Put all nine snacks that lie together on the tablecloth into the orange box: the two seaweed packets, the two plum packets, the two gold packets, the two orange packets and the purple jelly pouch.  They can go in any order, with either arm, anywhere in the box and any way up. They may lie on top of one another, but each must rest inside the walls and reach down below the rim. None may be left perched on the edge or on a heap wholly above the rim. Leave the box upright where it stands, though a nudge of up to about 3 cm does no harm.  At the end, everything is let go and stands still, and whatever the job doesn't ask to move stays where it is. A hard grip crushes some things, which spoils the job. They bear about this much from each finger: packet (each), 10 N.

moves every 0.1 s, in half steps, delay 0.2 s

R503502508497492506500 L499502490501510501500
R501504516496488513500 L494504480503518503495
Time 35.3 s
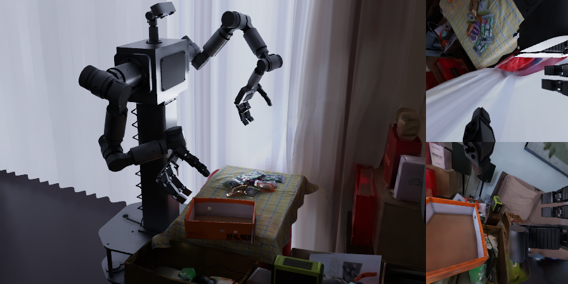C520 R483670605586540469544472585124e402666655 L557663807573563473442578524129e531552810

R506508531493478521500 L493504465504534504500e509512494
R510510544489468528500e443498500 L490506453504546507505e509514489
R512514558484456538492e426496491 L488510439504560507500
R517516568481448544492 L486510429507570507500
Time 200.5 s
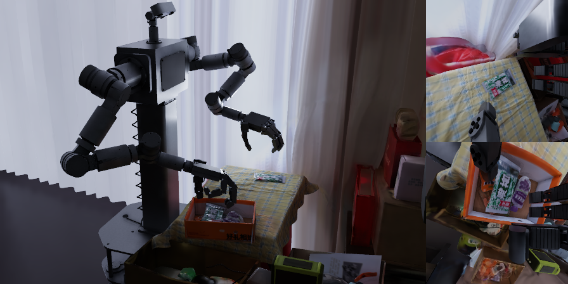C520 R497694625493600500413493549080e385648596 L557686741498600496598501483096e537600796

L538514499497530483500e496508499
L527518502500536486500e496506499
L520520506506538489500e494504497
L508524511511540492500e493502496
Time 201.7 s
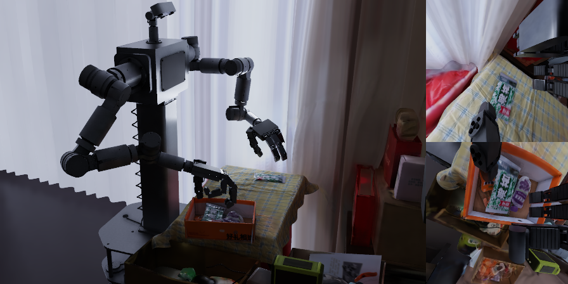C520 R497694625493600500413493549080e385648596 L565697746511599503571494430097e534602794

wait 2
L499516499
L499532499
L496556499499500499500
L499570499
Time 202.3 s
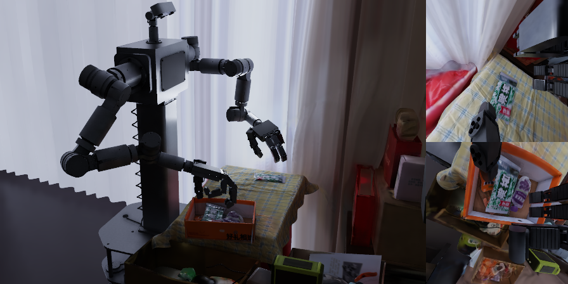C520 R497694625493600500413493549081e385648596 L565700745511599503571494430097e534606795

L496562499
L497546500
L499524501
L499508501
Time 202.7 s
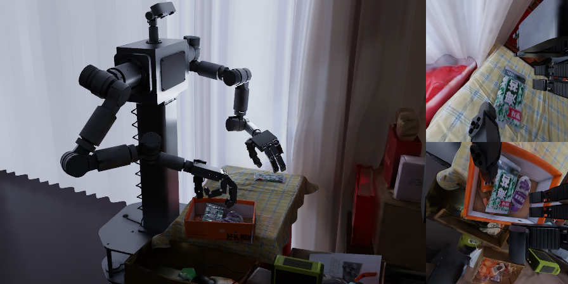C520 R497694625493600500413493549081e385648596 L564713745512599502571493430097e532616798

hold
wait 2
L504508501
L506518503
L503522503
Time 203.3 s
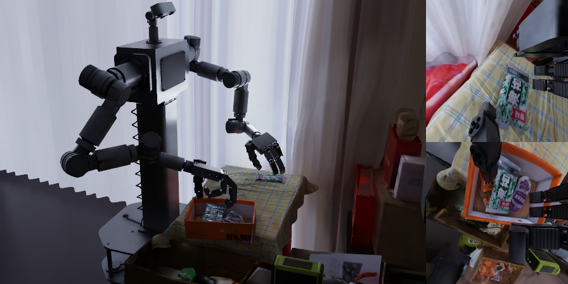C520 R497694625493600500413493549081e385648596 L565713745512599502571493430097e531619799

L501518501
L496510493
L493502484
L492500472
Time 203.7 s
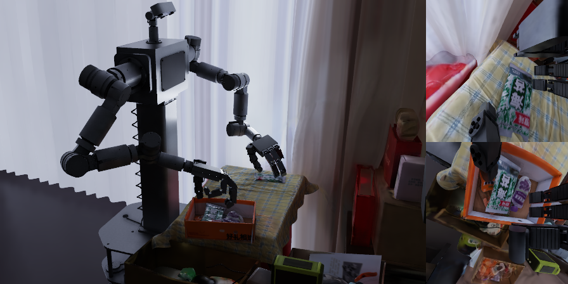C520 R497694625493600500413493549081e385648596 L565717745512599502571493430097e530622800

L489500460
L487500453
L487500450
L487500453
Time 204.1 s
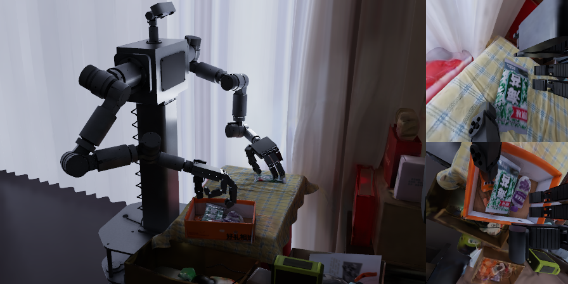C520 R497694625493600500413493549081e385648596 L563717738512599502571493430097e528622797

L487500459
L492500472
L494500483
L496488496
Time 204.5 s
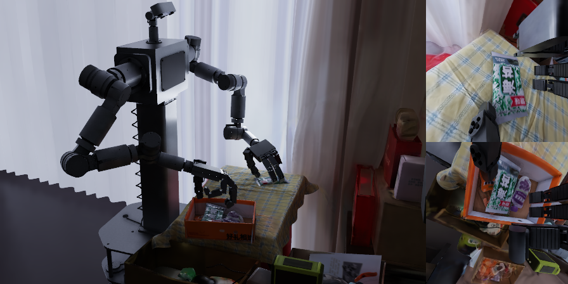C520 R497694625493600500413493549081e385648596 L561717729512599502571493430097e527621793

L497474506
L504476510
L511484511500500503500
L521500516504498510500
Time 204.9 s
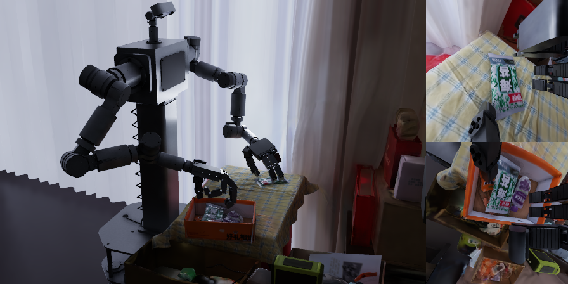C520 R497694625493600500413493549081e385648596 L561713729512599502571493430097e527618792

L531510520508498514500
L531514520510498516496
L532512519510498516500
L518506510506500509500
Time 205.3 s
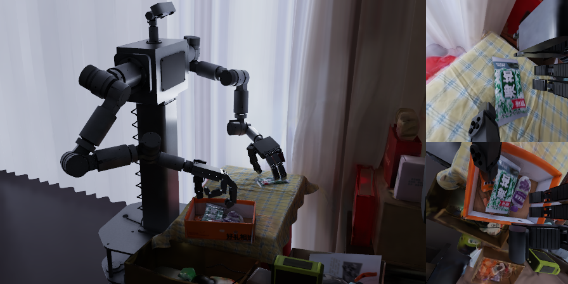C520 R497694625493600500413493549081e385648596 L565715733501600507572504431095e530615793

L507500504
hold
hold
hold
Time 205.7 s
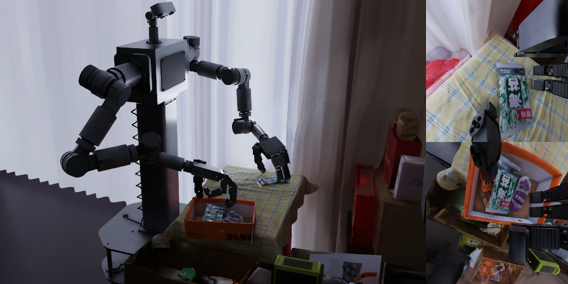C520 R497694625493600500413493549081e385648596 L568715734498600509571508430092e531616796

L504502496500510500500
L507502493499520499500
L509504494500522497500
L509506494500520497500
L504516499500510497495
L500526503499502499495
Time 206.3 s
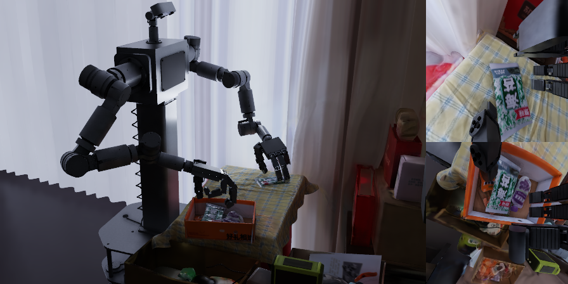C520 R497694625493600500413493549081e385648596 L570715732500600508561506421092e530619798

L497522503
L499518501
L497510500499500499495
L494506500499500499495
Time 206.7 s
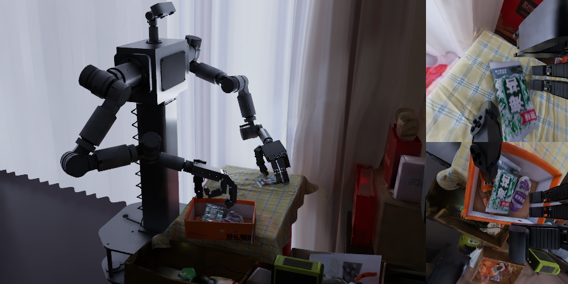C520 R497694625493600500413493549081e385648596 L570720732501600507560505420086e529625801

L496504501497500500492
L496506501497500500495
L494506503496502501496
L497504503493502501494
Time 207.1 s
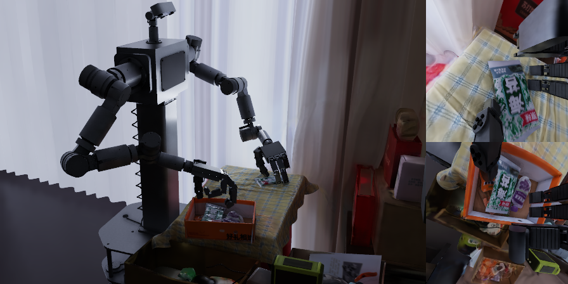C520 R497694625493600500413493549081e385648596 L570720732502600505560503420072e528628803

L496504504
L496504504496500501500
L497502503
L497504503500500500496
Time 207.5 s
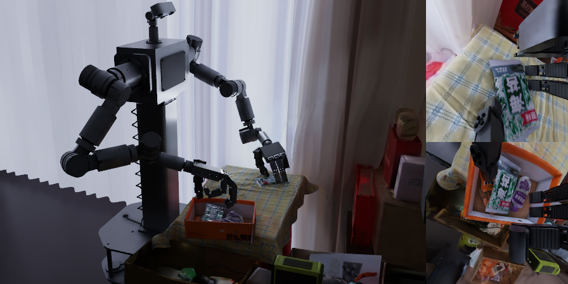C520 R497694625493600500413493549081e385648596 L569720733501600501560500420067e527631805

hold
L500502500500500500505
L500502500500500500506
L499502501500500500506
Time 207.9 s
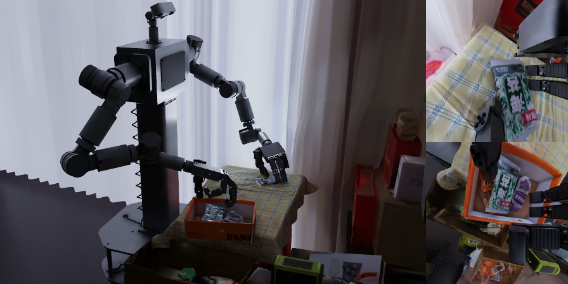C520 R497694625493600500413493549081e385648596 L569721733501600500560500420066e526632805

L500500503500500500506
L501500501500500500506
L500502500501500501506
L500502500501500501506
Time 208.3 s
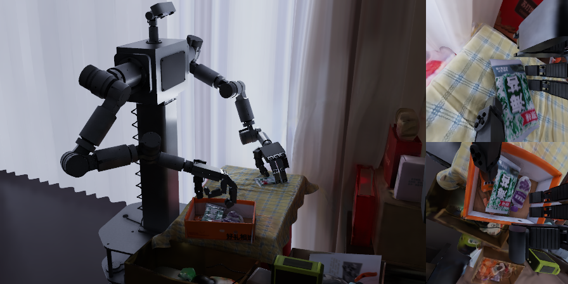C520 R497694625493600500413493549081e385648596 L569721733501600500560500420066e526632805

L500500500500500500506
L500500500500500500506
L501500501500500500506
L501500501500500500506
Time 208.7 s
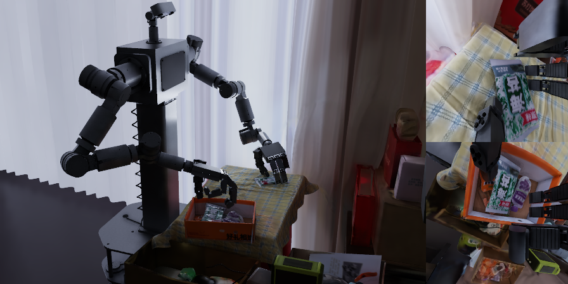C520 R497694625493600500413493549081e385648596 L569721733501600500560500420066e526632805

L500500500501500504513
L501500499504500507513
L503502500501500507500
L503504503500500506500
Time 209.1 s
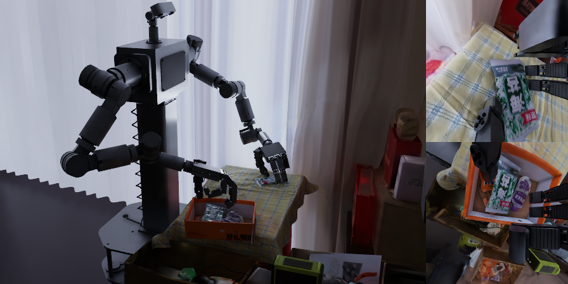C520 R497694625493600500413493549081e385648596 L569720732498600501560502420069e526633806

L499504504500500506496
L499502504
L500502503
L499504501499498501506
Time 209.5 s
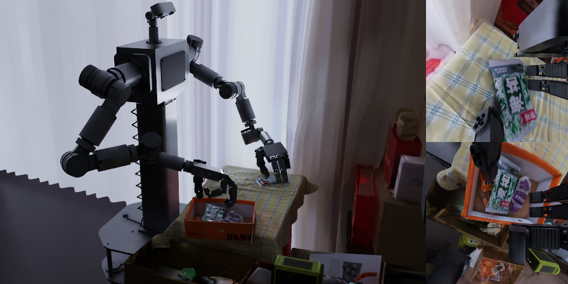C520 R497694625493600500413493549081e385648596 L569720732495600500559503420067e526633806

L499504501500498500506
L500502503501500501506
L500502503501500501506
L497502503500500500506
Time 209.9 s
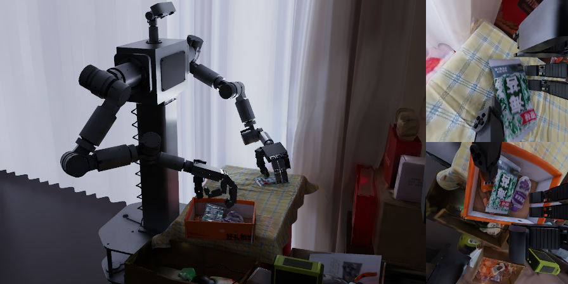C520 R497694625493600500413493549081e385648596 L569720732494600500560503420067e526634806

L499502501500500500506
L499502501501500501506
L499504501501500501506
L500502503501500501505
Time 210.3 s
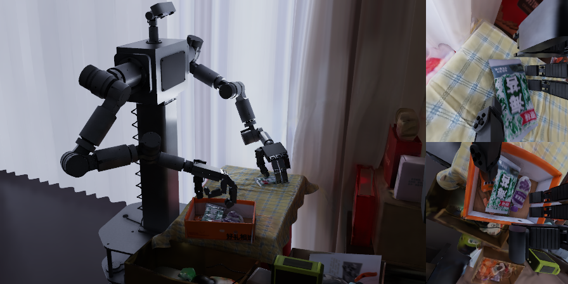C520 R497694625493600500413493549081e385648596 L569720732495600500560503420067e526634806

L500502503500500500506
L499502501500500500506
L499504501501500501506
L500502503501500501506
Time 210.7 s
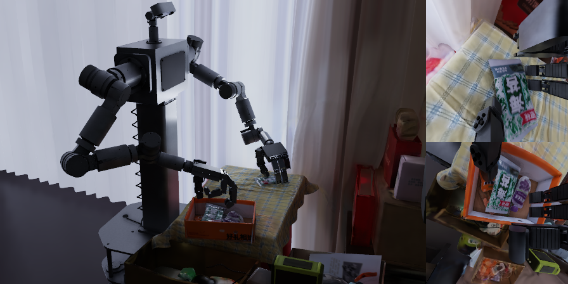C520 R497694625493600500413493549081e385648596 L569720732495600500560503420067e526634806

L500502503500500500506
L499502501500500500506
L497504503501500501505
L499502501501500501505
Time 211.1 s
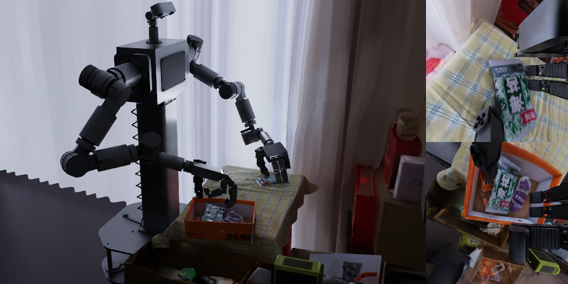C520 R497694625493600500413493549081e385648596 L569720732495600500560503420067e526634806

L499502501501500501506
L500502503501500501506
L500502503500500500506
L499504501500500500506
